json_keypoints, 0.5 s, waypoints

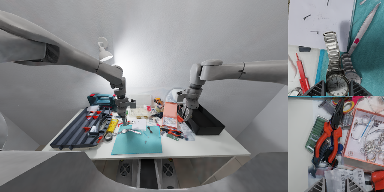R 189 -269 155, 0 0 -100, 100 -4 0, 26. L 211 173 79, 0 1 -100, -99 -12 0, 33. Base. Camera -238 24 585, 86 0 -50, 0 -100 0
{"right": {"points": [189.1, -269.4, 275.3, 165.7, -268.6, 155.4, 212.0, -270.3, 155.3]}, "left": {"points": [211.3, 171.9, 199.1, 184.9, 169.6, 79.1, 237.8, 175.9, 79.2]}, "base": [0.0, 0.0, 0.000]}

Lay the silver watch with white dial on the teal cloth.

{"right": {"points": [189.3, -269.5, 275.3, 165.9, -268.7, 155.3, 212.3, -270.4, 155.3]}, "left": {"points": [140.1, 152.2, 196.0, 117.8, 150.8, 75.9, 163.8, 153.7, 76.2]}, "base": [-0.1, -0.1, 0.000]}
